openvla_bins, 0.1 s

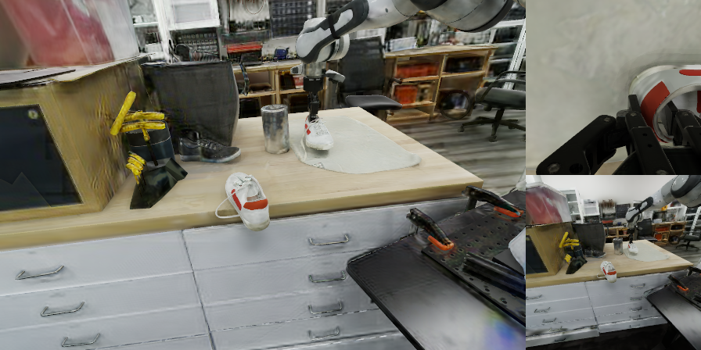R 197 -219 1065, 7 89 46, -2 46 -89, 24. Camera 388, -7 -88 -47

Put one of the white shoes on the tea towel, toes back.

128 128 128 128 128 128 0
